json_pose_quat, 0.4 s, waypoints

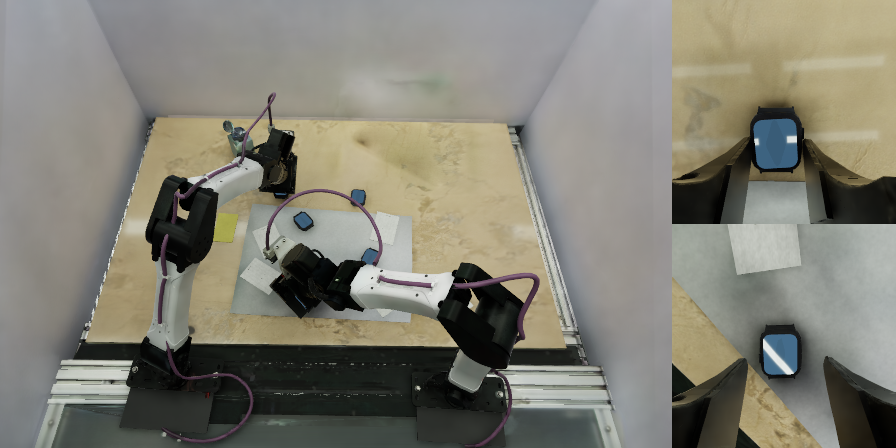R 186 48 60, 35 49 -80, 81 -59 0, 66. L 496 138 29, 57 -1 -82, -2 -100 0, 41. Camera -156 -34 966, 50 1 -86, 6 -100 2
{"right": {"position": [0.186, 0.048, 0.060], "rotation": [0.144, -0.845, -0.431, -0.282], "gripper": 0.066}, "left": {"position": [0.496, 0.138, 0.029], "rotation": [0.003, 0.955, -0.010, 0.297], "gripper": 0.041}}

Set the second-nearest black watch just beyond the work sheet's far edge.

{"right": {"position": [0.183, 0.047, 0.042], "rotation": [0.138, -0.849, -0.437, -0.264]}, "left": {"position": [0.498, 0.139, 0.028], "rotation": [0.003, 0.954, -0.010, 0.301], "gripper": 0.036}}
